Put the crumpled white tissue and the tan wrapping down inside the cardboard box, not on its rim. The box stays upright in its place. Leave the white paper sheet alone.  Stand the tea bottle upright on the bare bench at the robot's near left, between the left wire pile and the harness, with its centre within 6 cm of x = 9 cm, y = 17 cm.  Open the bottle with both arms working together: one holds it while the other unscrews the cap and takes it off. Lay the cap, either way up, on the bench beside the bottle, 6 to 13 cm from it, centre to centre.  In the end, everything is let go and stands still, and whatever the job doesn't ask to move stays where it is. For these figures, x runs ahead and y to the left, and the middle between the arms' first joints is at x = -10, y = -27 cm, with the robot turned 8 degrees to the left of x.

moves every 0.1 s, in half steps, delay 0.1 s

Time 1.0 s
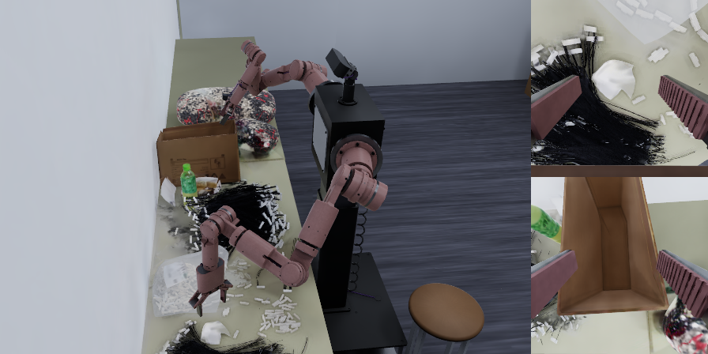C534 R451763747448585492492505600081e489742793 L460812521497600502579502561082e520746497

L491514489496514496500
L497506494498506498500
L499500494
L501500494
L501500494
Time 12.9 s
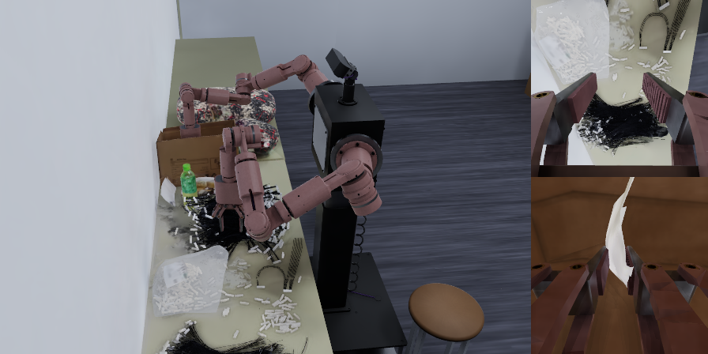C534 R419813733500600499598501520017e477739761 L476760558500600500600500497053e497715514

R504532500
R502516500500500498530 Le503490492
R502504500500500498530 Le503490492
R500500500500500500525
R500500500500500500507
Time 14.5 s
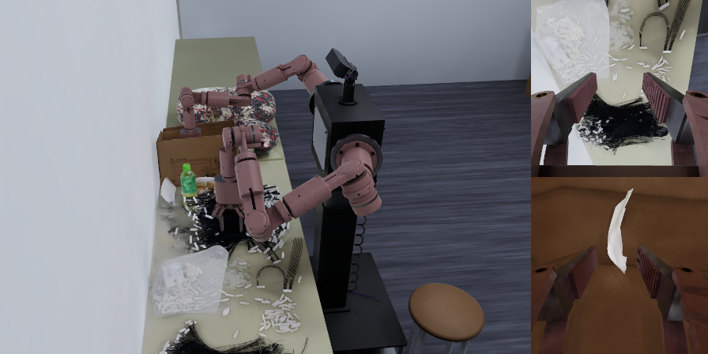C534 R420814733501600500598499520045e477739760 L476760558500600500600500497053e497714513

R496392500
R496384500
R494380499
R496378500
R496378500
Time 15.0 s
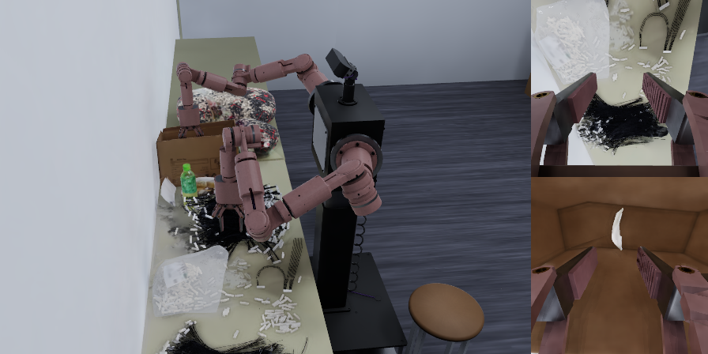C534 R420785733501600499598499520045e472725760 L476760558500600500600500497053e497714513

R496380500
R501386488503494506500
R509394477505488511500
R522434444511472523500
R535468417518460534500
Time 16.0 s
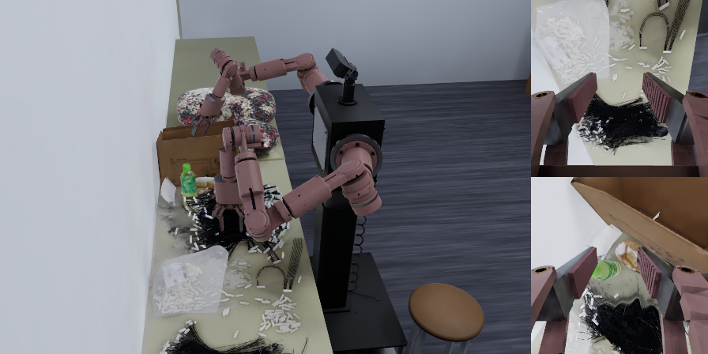C534 R433756704452587512565525572045e471721747 L476760558500600500600500497053e497714513

R529574437529436551510e517552514
R520596462529438549517e519558546
R512608481529440547512
R509612495528446541517
R506610501526450537511
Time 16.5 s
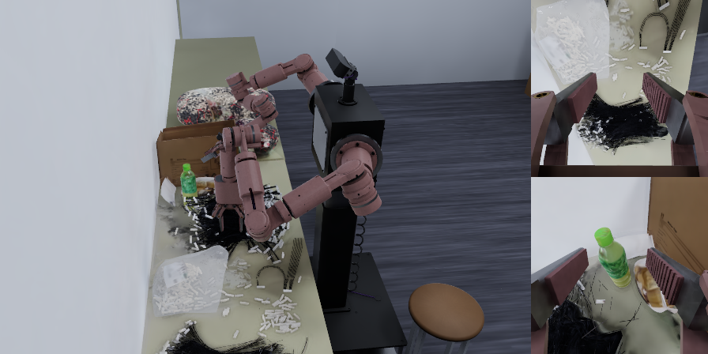C534 R437779691416553491502519598065e477736754 L476760558500600500600500497053e497714513

R503590506523462531513
R505574507517470524507
R502548502510480515506e521522532
R502530504507488509500e514516522
R500512502504494504500
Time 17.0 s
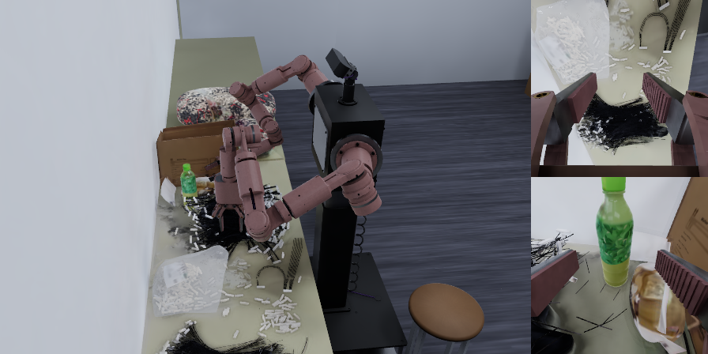C534 R438798691411535472470501595080e483745767 L476760558500600500600500497053e497714513

R502504502
hold
hold
R489504495
R479508490
R458516483
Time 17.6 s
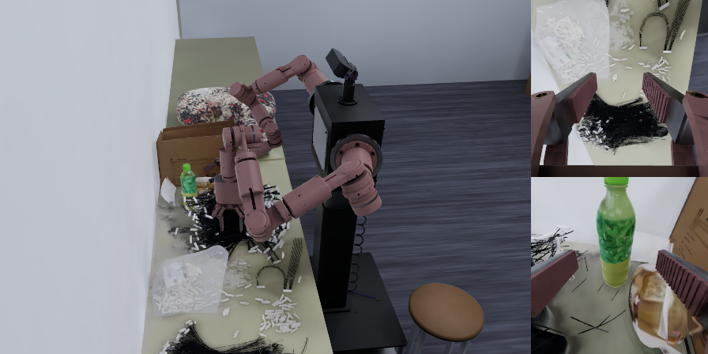C534 R436799691411535471468499595080e483745768 L476760558500600500600500497053e497714513

R440522475
R440520479
R448518482
R451516485
R455514485
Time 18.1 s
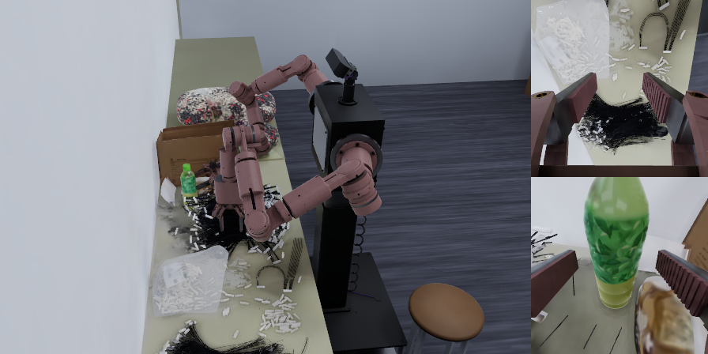C534 R422805685411535471468499595080e482744765 L476760558500600500600500497053e497714513

R469510491
R480508496e504508498
R490504497500500500460e506508501
R498502500500502500460
R500500500500500500460
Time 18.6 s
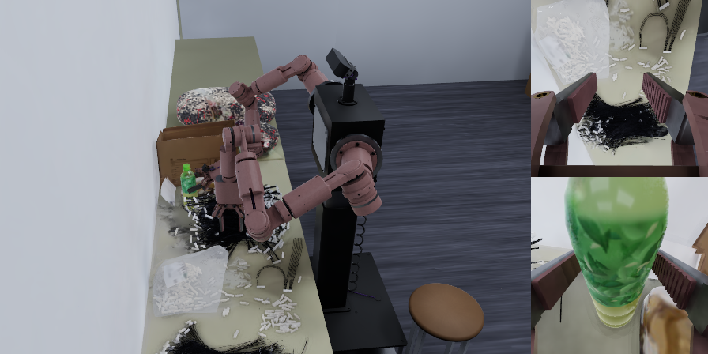C534 R416807683411535471469499595066e482745763 L476760558500600500600500497053e497714513

R500500500500500500460
R500500500500500500460
R500500500500500500460
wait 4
R502486500
R504470500
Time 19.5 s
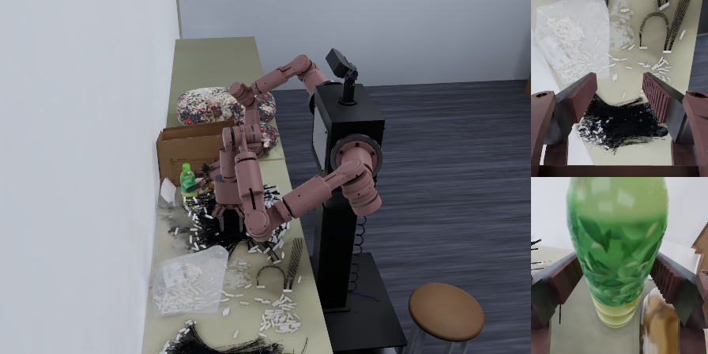C534 R417806683411535471469499595061e482744763 L476760558500600500600500496053e497714513

R504436498
R506406499
R506386499
R506378499
R518380486498496502490e483448512
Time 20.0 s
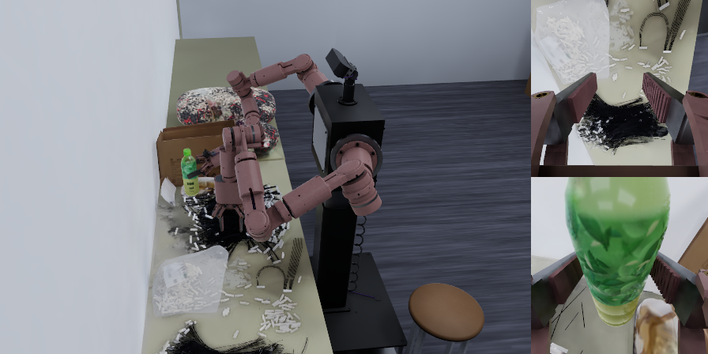C534 R419786683411536471469499595061e477734766 L476760558500600500600500496053e497714513

R527384473498490502490e487454507
R548414447498480500490
R565438425500472500490
R574470410500470500490
R573486403498468500490
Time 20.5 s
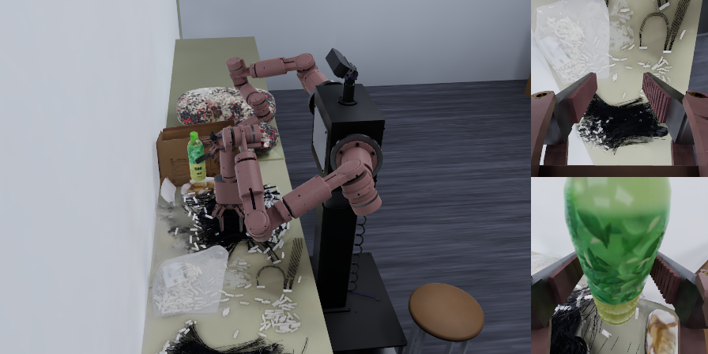C534 R431764671417536457454499589061e473723764 L476760558500600500600500496053e497714513

R570498399498470500490e502522462
R564500398500474500490e503530452
R558504392500476500490
R551502387498478500490
R549504387498480500490
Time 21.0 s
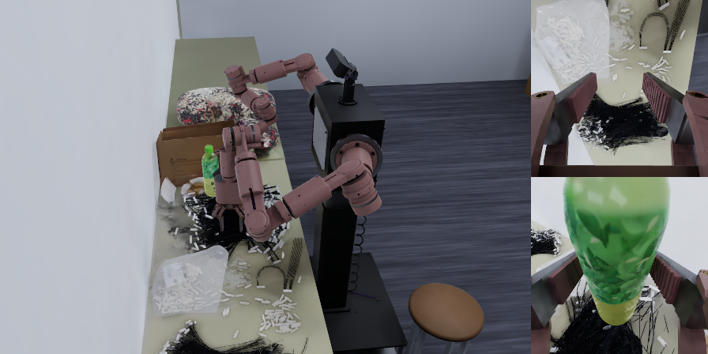C534 R448764643431535437432499574061e474728751 L476760558500600500600500496053e497714513

R547504386500482500490
R547506386500482500490
R545506386498482500490e526528432
R545518388500482500490e531534435
R544528390500484498490
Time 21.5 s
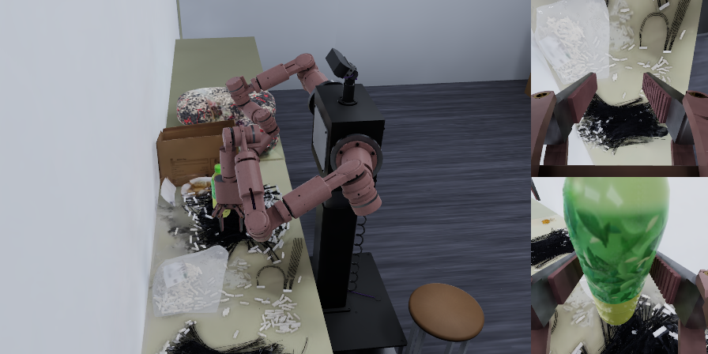C534 R460766612443535426421499561061e478733733 L476760558500600500600500496053e497714514

R539554406500486498490 L498502514
R535578419500488500490 L497502530
R524596448 L493502564
R513602469 L490502591
R510586481e550558487 L491500604
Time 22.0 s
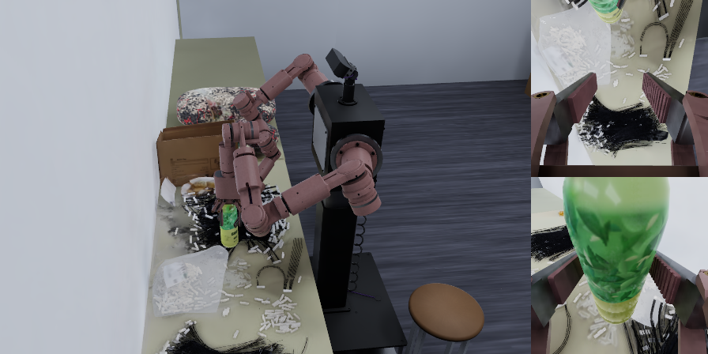C534 R467784592450535421415498553061e489743720 L475760568500600500600500497053e495714521

R506572487e543548493 L490500606
R505548492 L490502587
R504528496 L492502570e495510578
R502512496 L495500546e499516560
L500500532
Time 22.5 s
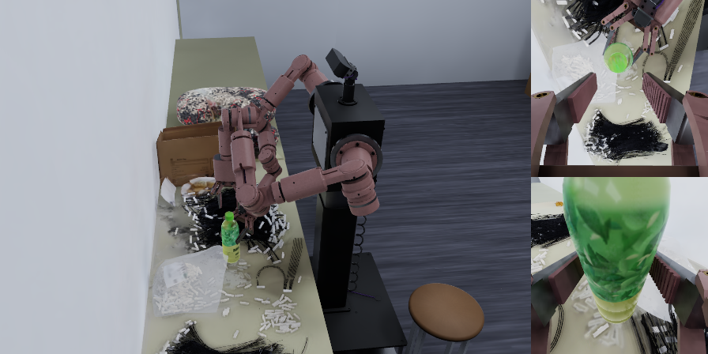C534 R469798589450535421415498553061e497752718 L472760590500600500600500496053e491712541

L500500514
L500500504
hold
hold
L498516498
L496532496
